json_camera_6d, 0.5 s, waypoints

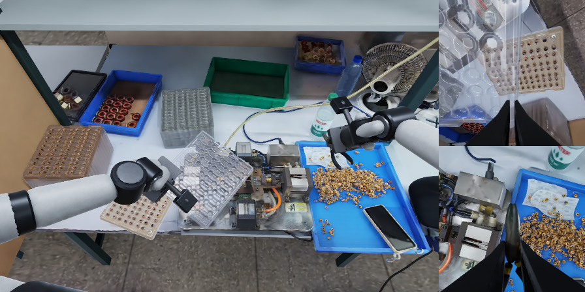R 327 -9 800, -13 15 98, 97 -19 16, 15. L -161 112 745, -14 39 91, -61 69 -39, 4. Camera 877, 0 -62 -78
{"right": {"position": [0.327, -0.009, 0.800], "rotation": [-0.214, -0.969, 0.120, 0.968, -0.194, 0.159], "gripper": 0.015}, "left": {"position": [-0.161, 0.112, 0.745], "rotation": [0.780, 0.609, -0.142, -0.610, 0.689, -0.392], "gripper": 0.004}}

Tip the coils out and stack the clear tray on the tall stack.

{"right": {"position": [0.365, 0.040, 0.824], "rotation": [-0.125, -0.983, 0.132, 0.988, -0.112, 0.105], "gripper": 0.000}, "left": {"position": [-0.233, 0.113, 0.750], "rotation": [0.878, 0.466, -0.108, -0.457, 0.750, -0.477], "gripper": 0.000}}
